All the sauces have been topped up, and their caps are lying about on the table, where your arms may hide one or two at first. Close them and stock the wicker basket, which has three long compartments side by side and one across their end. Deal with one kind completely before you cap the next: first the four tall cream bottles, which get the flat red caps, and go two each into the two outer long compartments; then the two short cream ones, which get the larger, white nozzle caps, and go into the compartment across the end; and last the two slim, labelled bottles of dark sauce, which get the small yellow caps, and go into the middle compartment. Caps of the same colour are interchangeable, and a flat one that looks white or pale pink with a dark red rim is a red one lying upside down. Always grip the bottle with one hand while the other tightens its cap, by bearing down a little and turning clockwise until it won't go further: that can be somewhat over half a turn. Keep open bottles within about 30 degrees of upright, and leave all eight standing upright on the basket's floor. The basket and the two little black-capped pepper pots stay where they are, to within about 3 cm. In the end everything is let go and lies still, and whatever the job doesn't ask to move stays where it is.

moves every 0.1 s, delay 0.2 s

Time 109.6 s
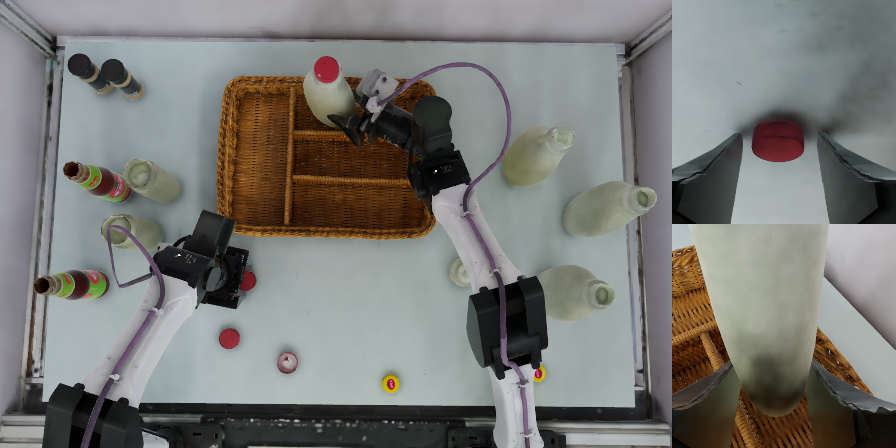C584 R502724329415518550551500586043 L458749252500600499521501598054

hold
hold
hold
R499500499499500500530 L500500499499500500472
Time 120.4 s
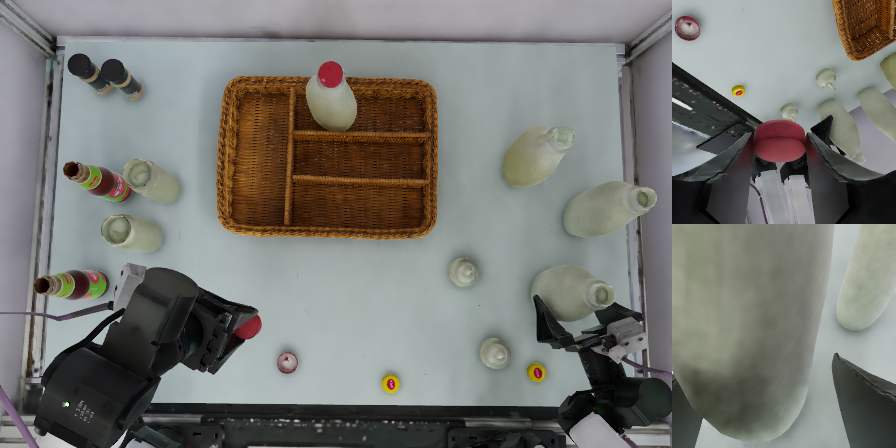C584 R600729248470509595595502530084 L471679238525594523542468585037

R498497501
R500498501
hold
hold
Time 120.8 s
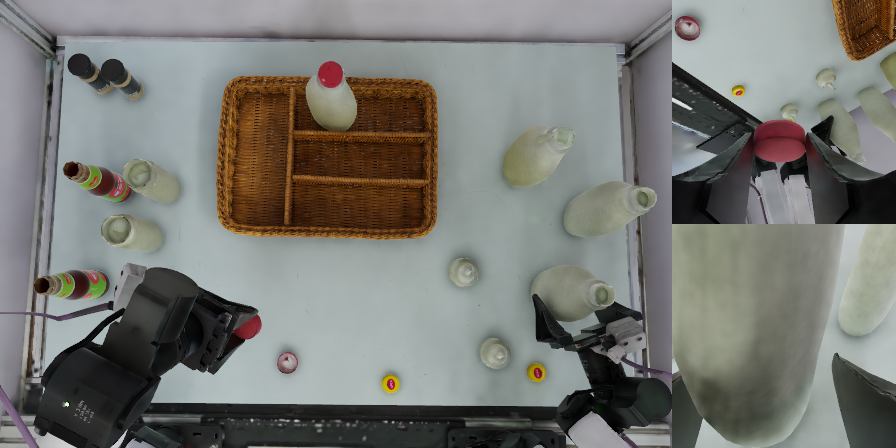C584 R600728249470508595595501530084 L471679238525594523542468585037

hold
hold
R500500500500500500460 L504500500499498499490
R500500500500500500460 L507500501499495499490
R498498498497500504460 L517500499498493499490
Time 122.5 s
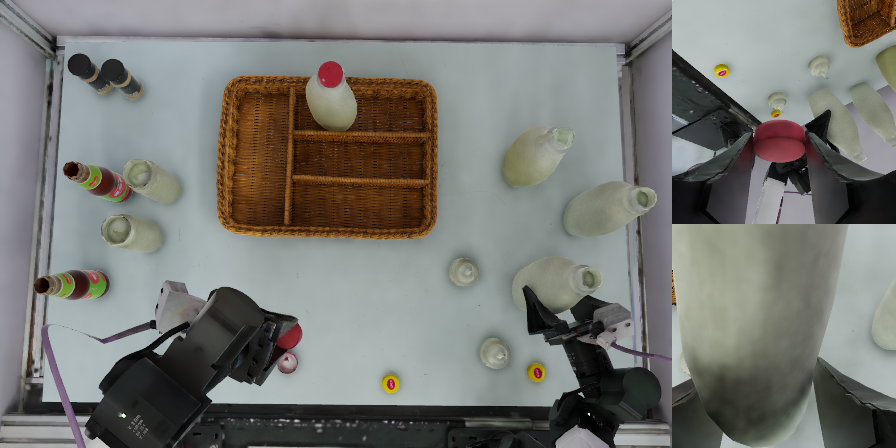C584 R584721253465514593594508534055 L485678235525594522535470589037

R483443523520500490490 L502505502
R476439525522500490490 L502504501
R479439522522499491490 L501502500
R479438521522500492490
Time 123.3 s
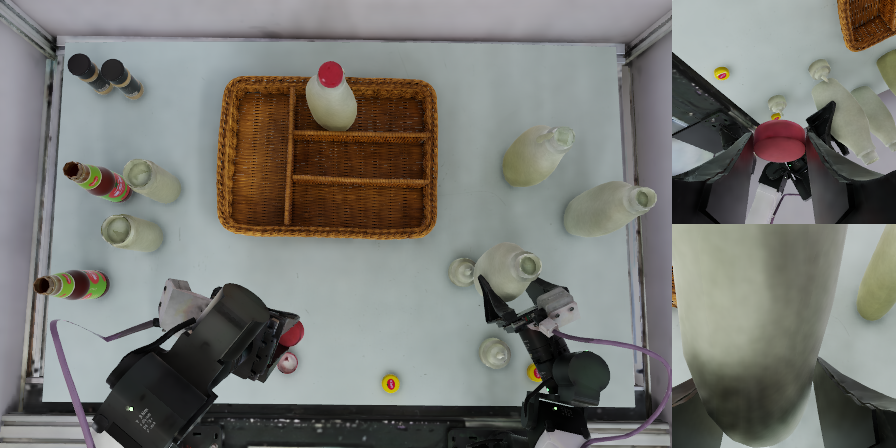C584 R566718257458514590591501542055 L485679235524595522535471589037

R490432517526504496490
R479429515527503495490
R479429514527501496490
R488429514527501497490
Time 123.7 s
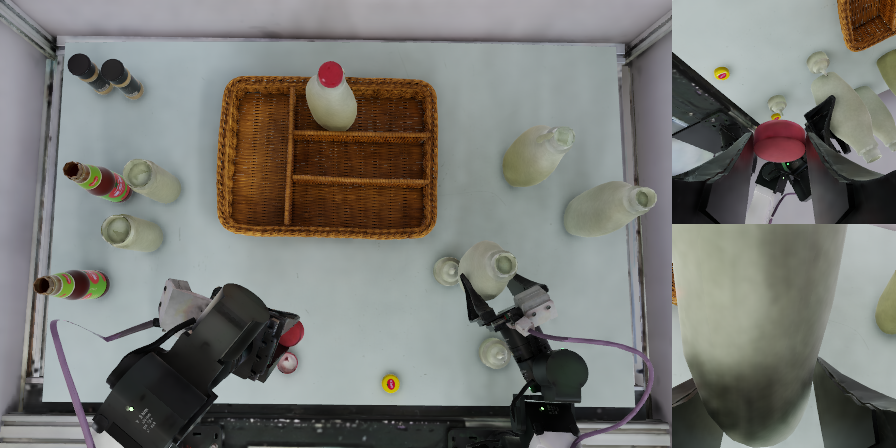C584 R559718257458514590591497542055 L485679235524595522535471589037

R504430517526504499490
R509431518526505500490
R491427515527502500490
R490427514527501500490
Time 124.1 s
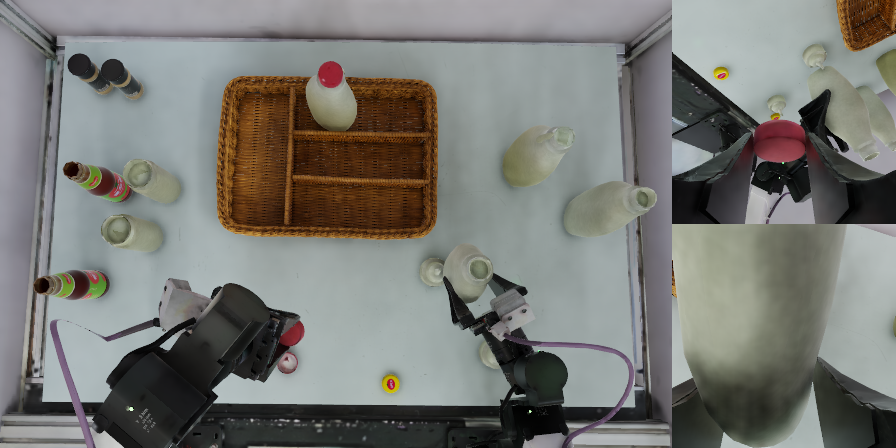C584 R555717256457514589589494544055 L486679235524595522535471589037

R491429514526501500490
R492435511524500501490
R482438508524500501490
R469438504525499501490
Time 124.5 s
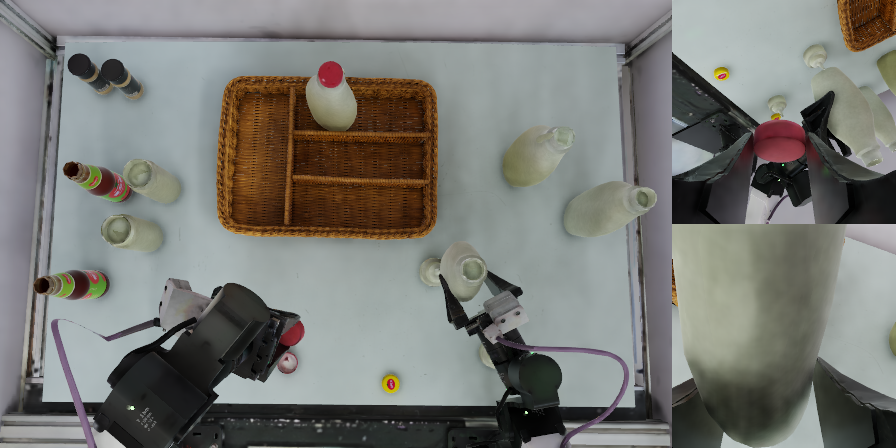C584 R552714257457512589589490544054 L485680235524595522535471589037

R456437500525497502490
R464436502525498503490
R469440505524501504490
R470443506523502505490
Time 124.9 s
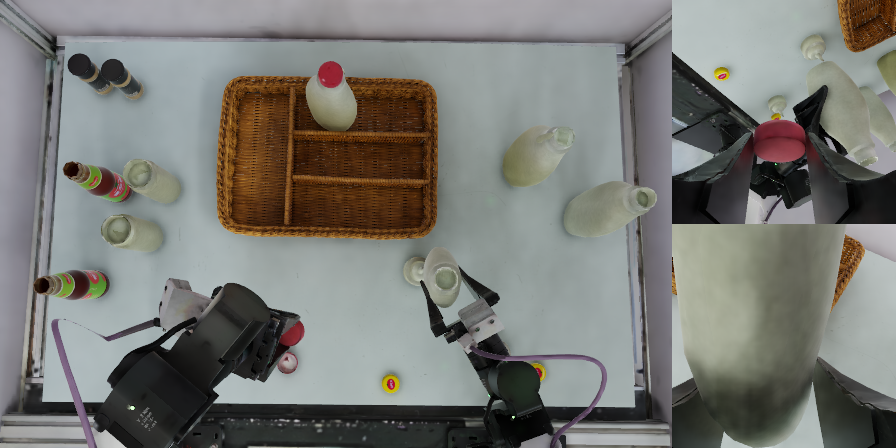C584 R539714253450511586584485551054 L485680235524595522535471589037

R464445505522502506490
R466442505522501508490
R465443506521501509490
R466445509521503510490
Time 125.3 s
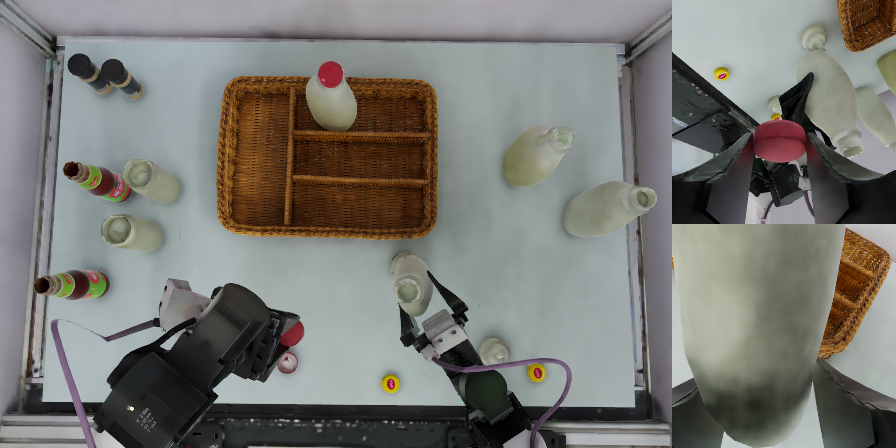C584 R529717250447514584581478555054 L485679235524595522535471589037

R461450509520503510490
R465450509519502511490
R465454509517502511490
R465455511517503512490
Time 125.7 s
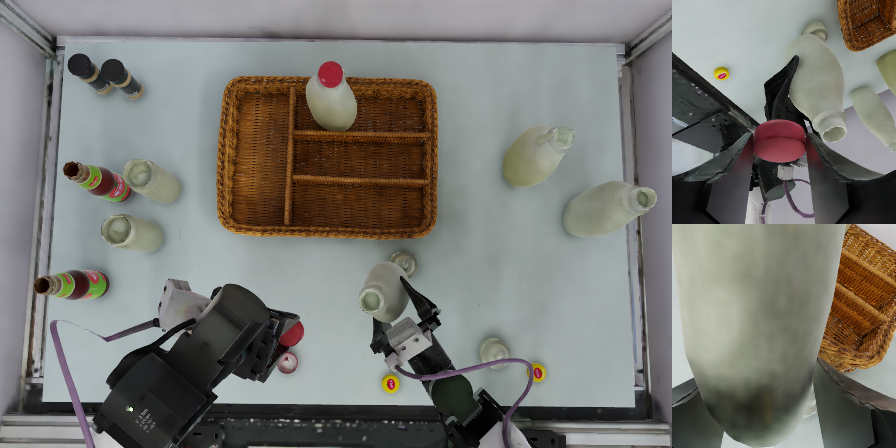C584 R519721248445516582577472557054 L485679235524595522535471589037

R459460512516503512490
R462460510515502513490
R464462510514501513490
R468460511514503514490
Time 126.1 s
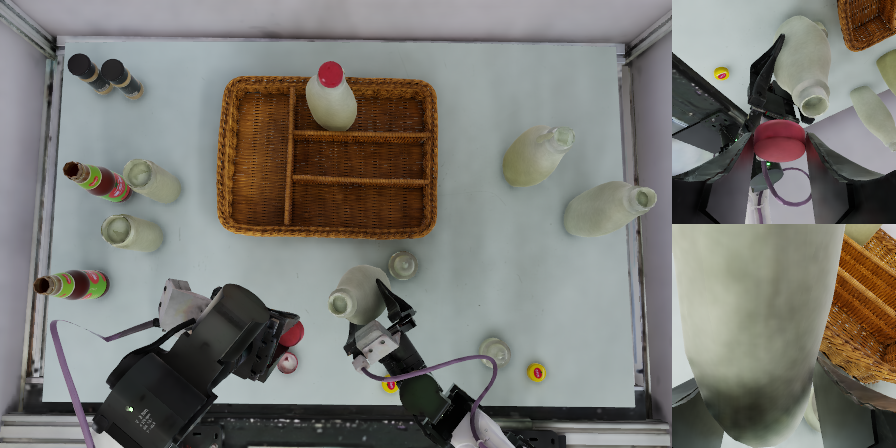C584 R509727247445519581574467558054 L485679235524595522535471589037

R468460512514503514490
R469464510513502513490
R473467508511501512490
R478469507510501511490
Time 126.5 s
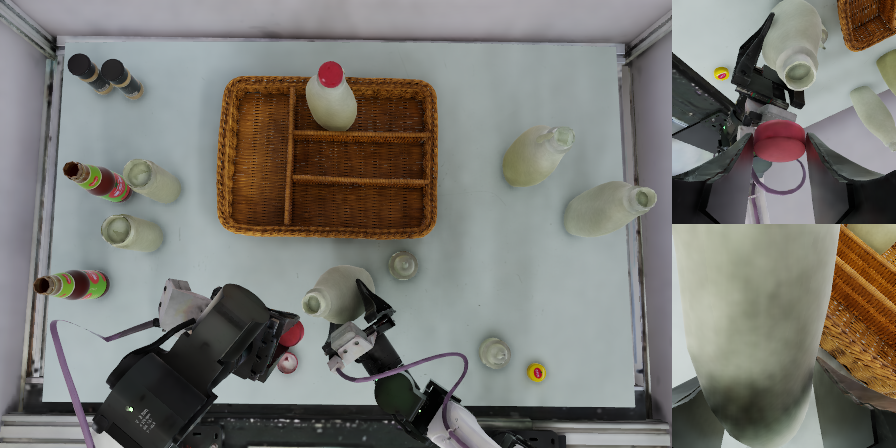C584 R503727248445516582575465557054 L485679235524595522535471589037

R481472506509501511490
R482474505508500510490
R482475504507500510490
R482477504506499510490
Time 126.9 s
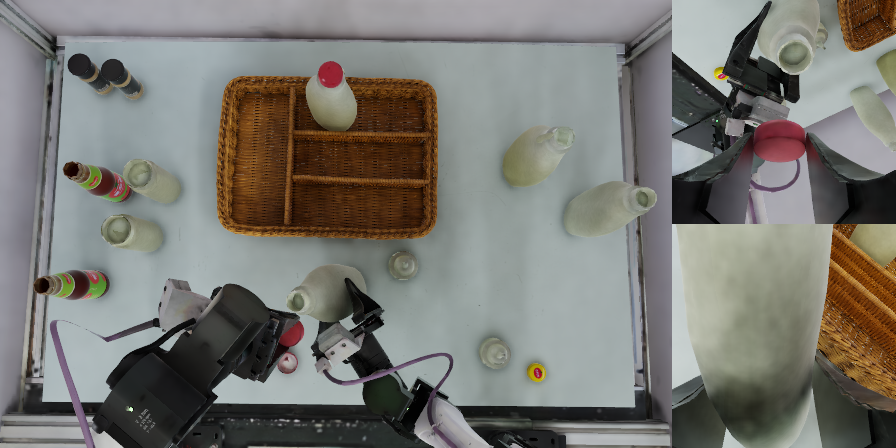C584 R500727248446513583575463555052 L485679235524595522535471589037

R481479503505499509490
R481481502505499509490
R484481502505499509490
R486481501504498509490
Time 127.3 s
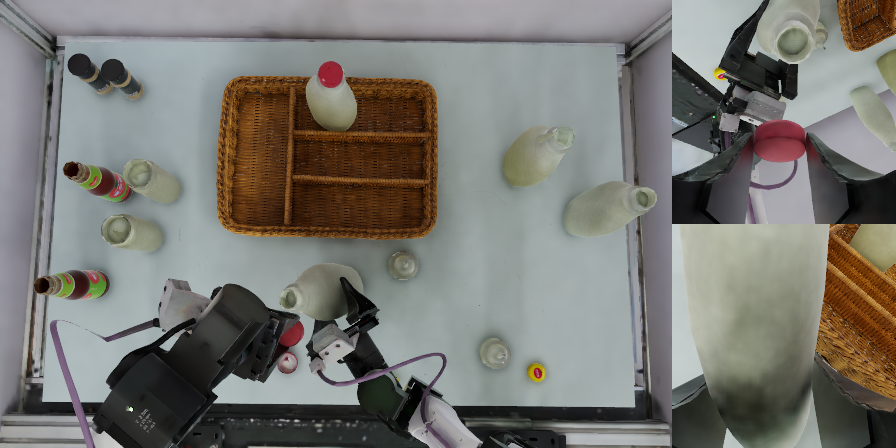C584 R498727249446512583575462554052 L485679235524595522535471589037

R488480502504498509490
R489481502503498509490
R489481502503499509490
R489481502504499509490
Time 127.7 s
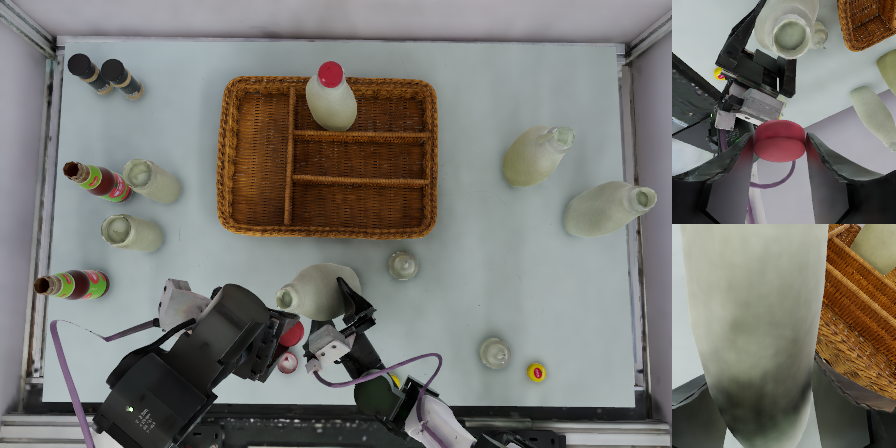C584 R497727249446512584575462554052 L485679235524595522535471589037

R490481502504499509490
R491481501504499508490
R493482501503499508490
R495482502503500507490
R497483502503500506490
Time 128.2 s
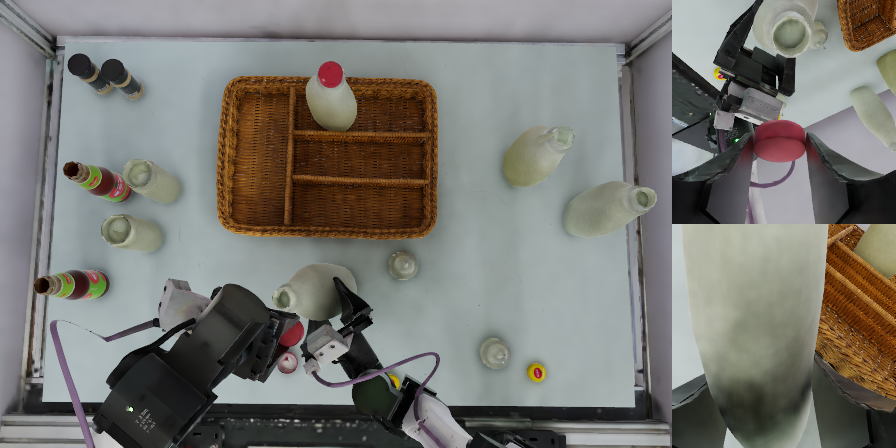C584 R495726249445510583575464555051 L485679235524595522535471589037

R499486502503500504490
R500491502502500502490
R501494501
R501496501
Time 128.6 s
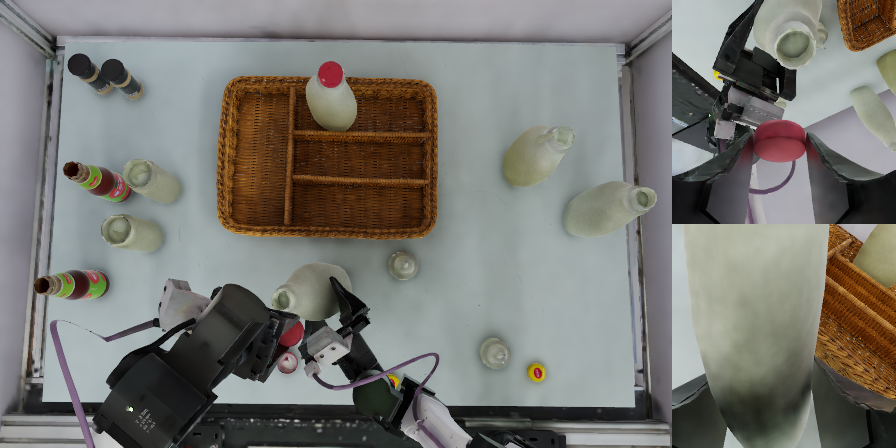C584 R494724249444506583577466554051 L485679235524595522535471589037

R501496501
R501496501
R501496500
R500497500
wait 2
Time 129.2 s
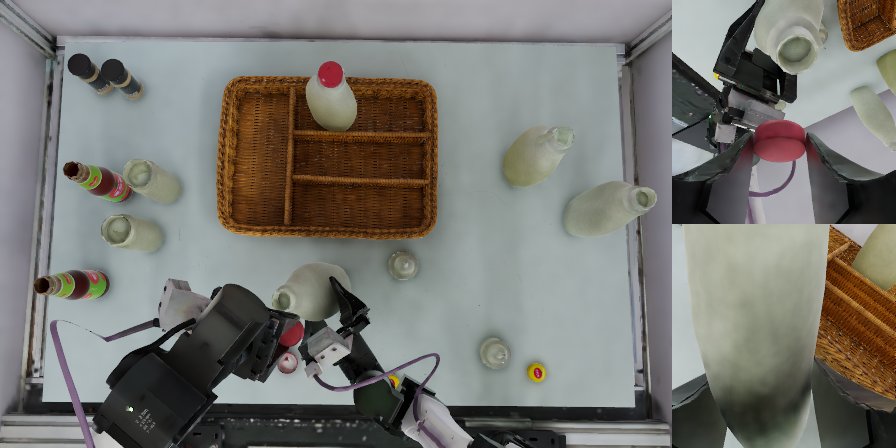C584 R494722249444505583577467554051 L485679235524595522535471589037

R501503500
R501503500
R501503500
R501503500
R501503500
R501503500
hold
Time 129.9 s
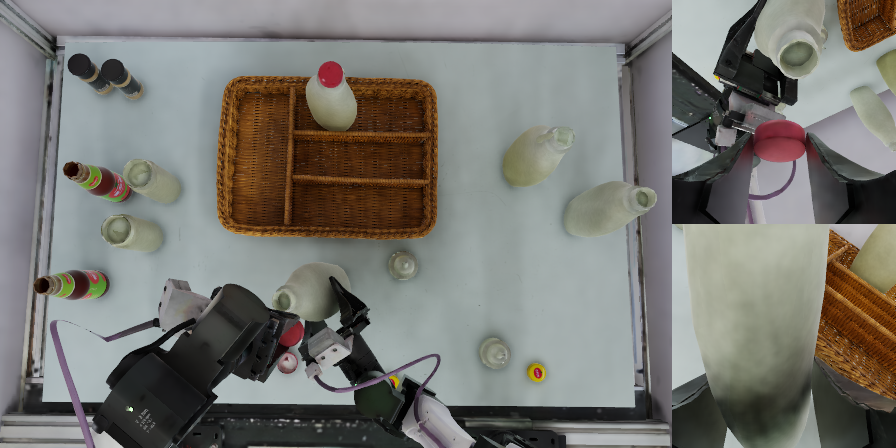C584 R494722249444505583577466554051 L485679235524595522535471589037

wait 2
R497497497501496502490 L500500501499497499490
R493492495503492504490 L500499502498494499490
R494489494504487506490 L500499502498491498490
R498486494506485508490 L500499502497489497490
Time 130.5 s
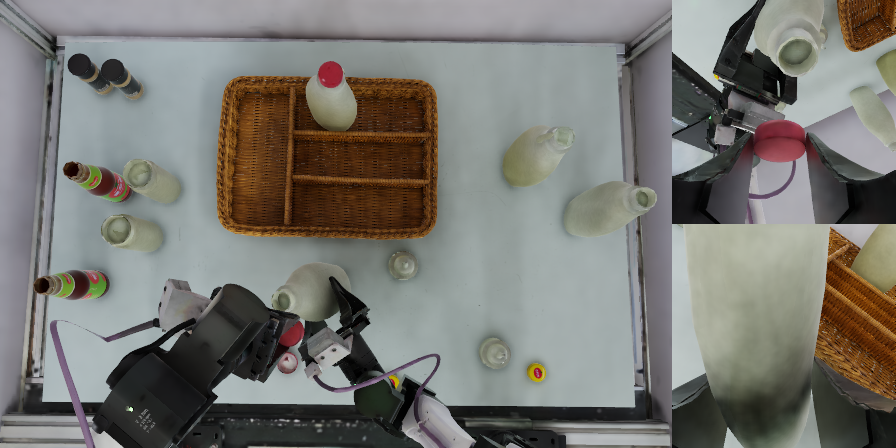C584 R493723248442505581576466556051 L485679235524595522533471590037

R505492496505486507490 L499500501497491498490
R509499495504489505490 L499499501498493498490
R509505494502491503490 L499499500499495499490
R507507493502491502490 L499499500499496499490
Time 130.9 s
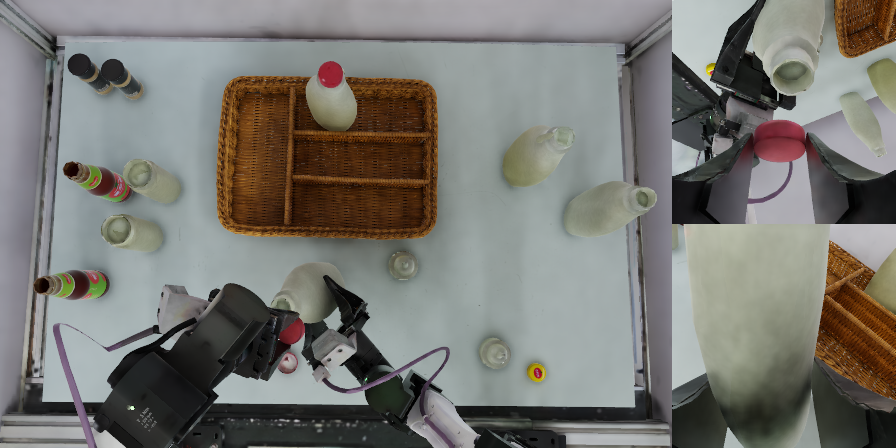C584 R493720249433499574571468563051 L486679236523595521526473593037

R507510493501493501490 L499499499500497499490
R508514494500494500490 L499498499
R508514495500496500490 L499498499
R506512495 L500497500
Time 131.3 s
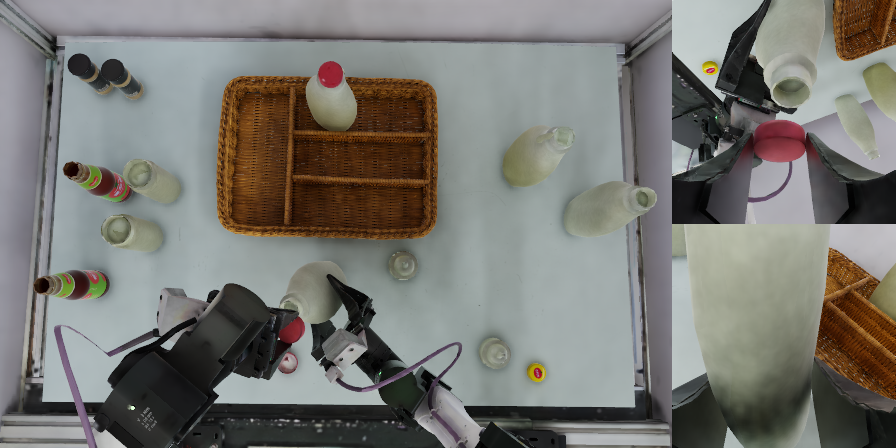C584 R494720249428498570567468567051 L485680236523595521522474594037

R506508495
R505504496
R506503496
R506503497
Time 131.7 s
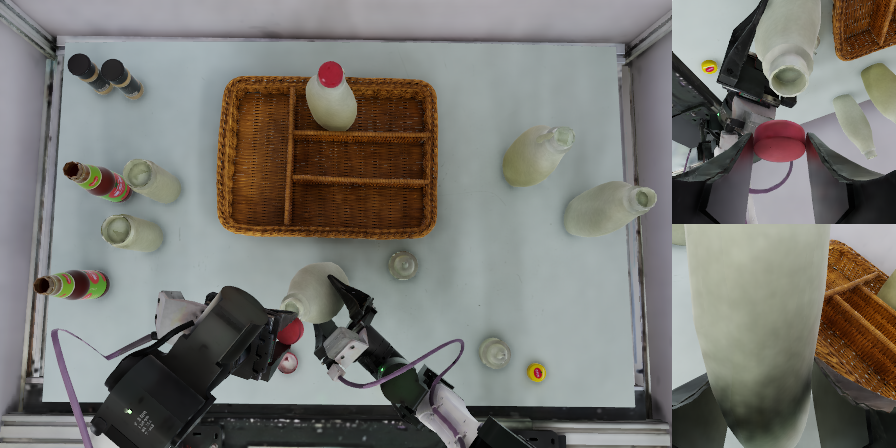C584 R494722248427500569565468569051 L485679236524595522522473594037

R506501497501500503490
R503493499503500505490
R500484501504500507490
R500484501504500507490
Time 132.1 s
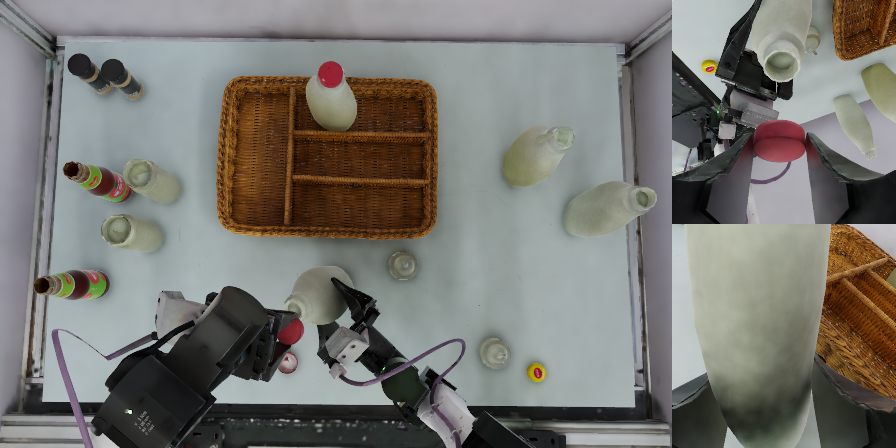C584 R495727247427504568564468570051 L485679236524595521522473594037

R499484501504500506490
R499484501504501506490
R499484501504501506490
R499484501504500506490
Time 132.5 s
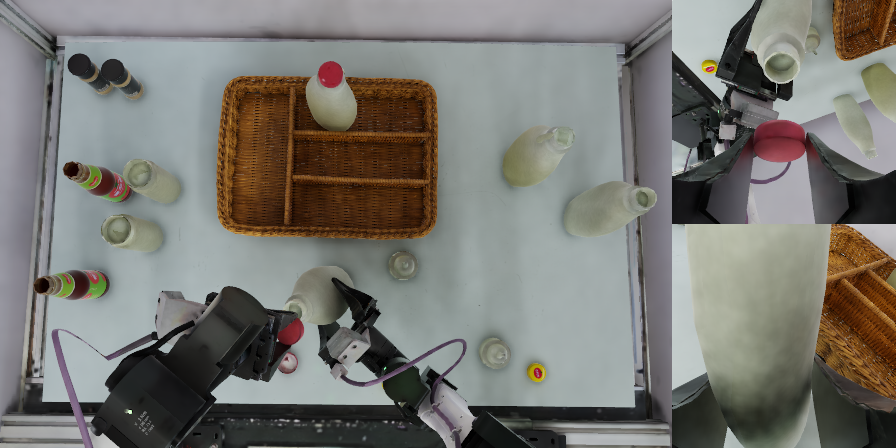C584 R496727247427504568563468570051 L485679236524595522522473594037

R498484500504500506490
R498484500504500506490 L499503504499502498490
R498484501504500506490 L497506507499503495490
R498484500504500506490 L494512510498503494490
R498484500504500506490 L491518511497503494490
R498484501504500506490 L495521509497503495490
R498484501504500506490 L501522507497504495490
R498484501504500506490 L506522504498504496490
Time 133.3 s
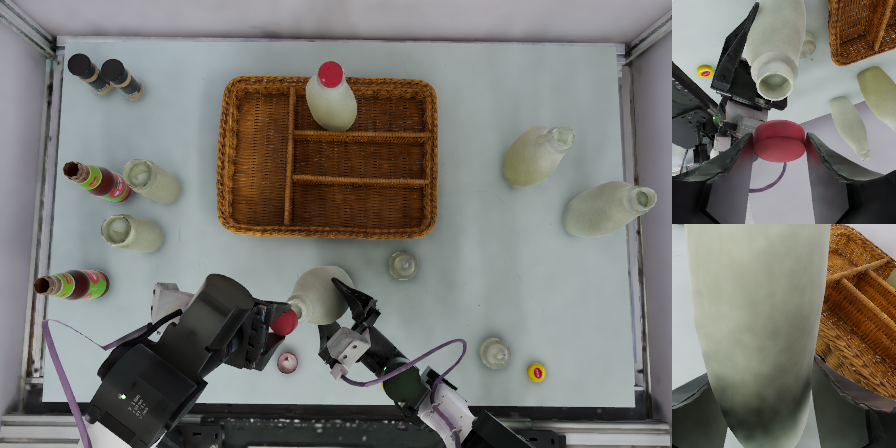C584 R496727247427504568563468570051 L482684239526594521520473594037

R498484500504500506490 L507520503498504497490
R499484501504500506490 L505513502499503497490
R499484501505500506490 L505510501499503497490
R499484501505500506490 L504510499498502498490
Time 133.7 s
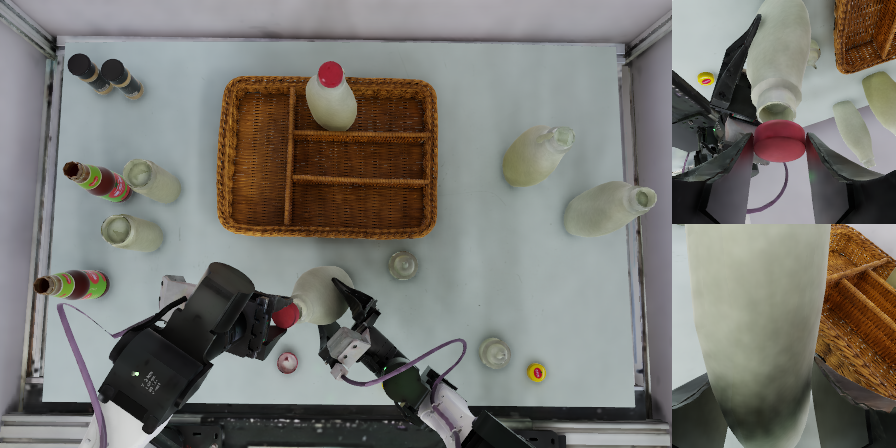C584 R496727247427504568564468570051 L483690241527594519521475594037

R498484500505500506490 L503510498498502498490
R499484501505500506490 L503510498498502498490
R499484501504500505490 L502509498498502498490
R500484502504500505490 L503509498498502498490
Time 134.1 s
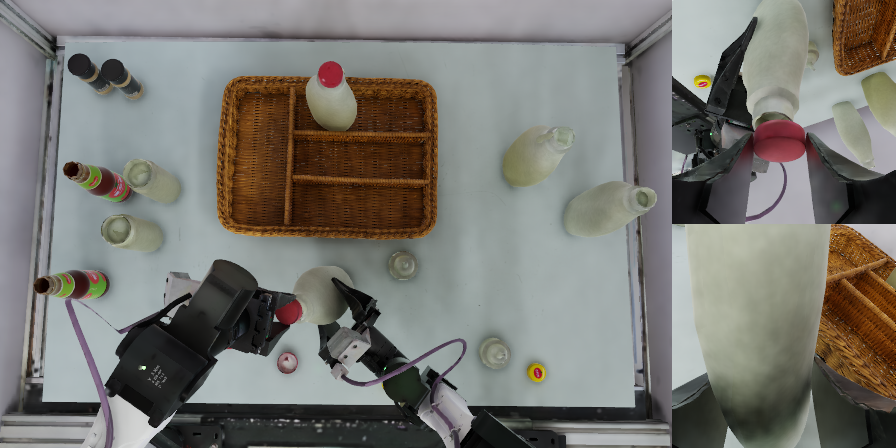C584 R496727247427503568564468570051 L484692241528594520521474594037

R499484501504500505490 L503508498498502498490
R499484500504500505490 L503508497498502498490
R498484500504500505490 L502509498498502499490
R499484501504500505490 L502511498
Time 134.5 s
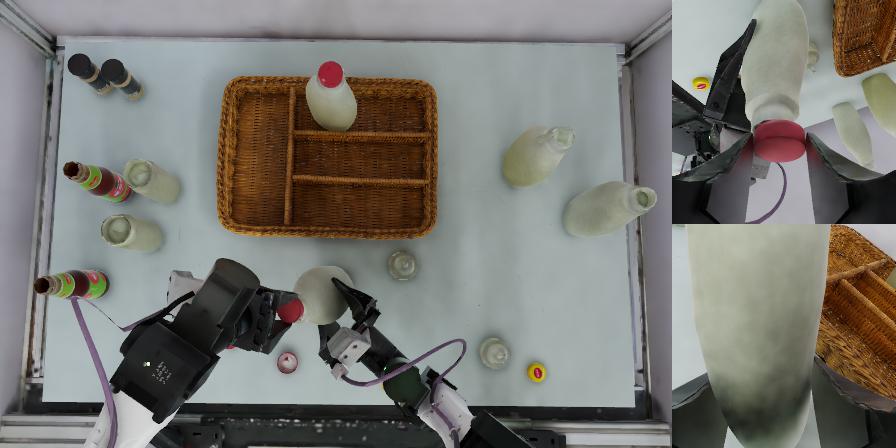C584 R496727247427503568564468570051 L485693242529594520521473594037

R499484501504500505490 L502512498497501500490
R499484501504500505490 L502514498497501500490
R498484500504499505490 L502512499
R498484500504499505490 L501510501
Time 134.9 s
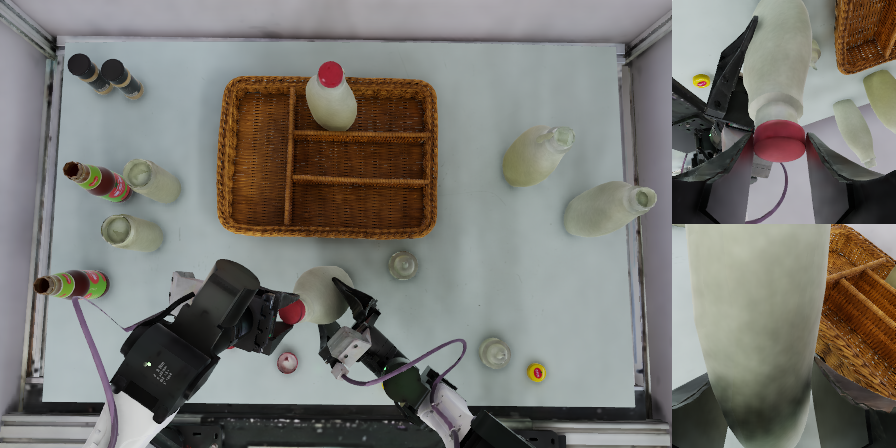C584 R496727247427503568564469570051 L485694241530594519522474594037

R498485500504499505490 L500508500
R498485500504500505490 L500507500
R499485500504500505490 L500507500
R499485501504500505490 L500507500
R499485501504500505490 L500506500
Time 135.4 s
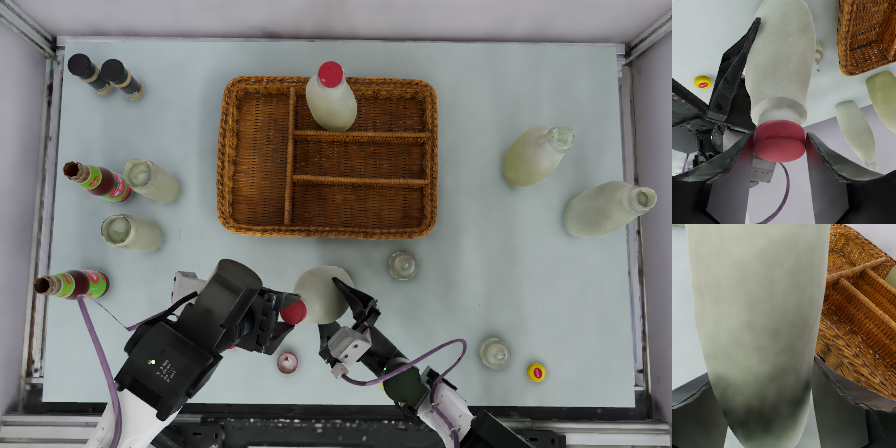C584 R496727247427503568564469570051 L485695241530594518522474594037

R499485501504500505490 L500505500
R499485500504500505490 L500504499
R499485501504500505490 L500503499
R499485501504500505490 L499503499
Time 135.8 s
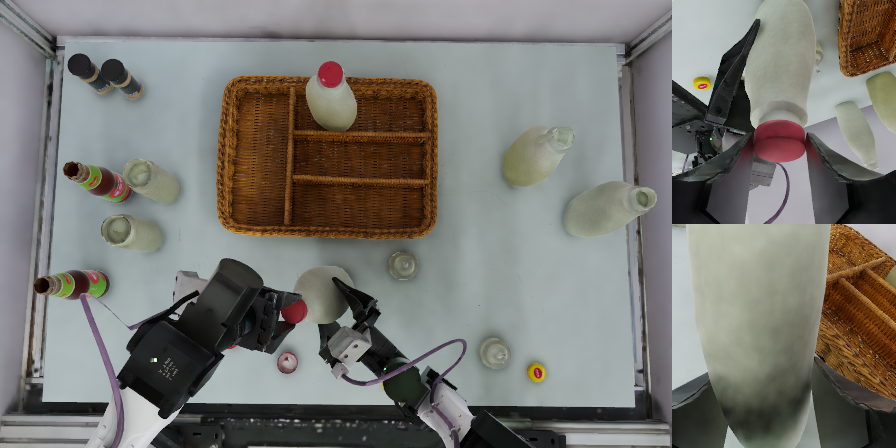C584 R496727247427503568564469570051 L486696241530594518522474594037

R499485501504500505490 L499503499
R499485501504500505490 L499503499
R498485501504500505490 L499502499
R498485501504500505490 L499502499
R498485501504500505490
R499485501504500505490
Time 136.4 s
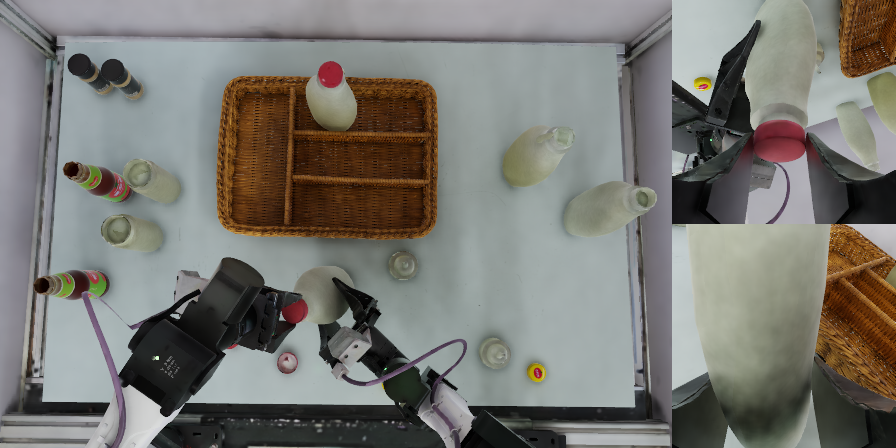C584 R496727247427503568564469570051 L486696241530594518522475594037

R499485501504500505490
R499485501504500505490
R498485501505500505490
R498485501505500505490 L500503499499500500507
R498485501505500505490 L501507500
R499485502504500506490 L501506500506520504500
R499485502504500506490 L501506500513541509500
R499485502504500506490 L501506501519558512500
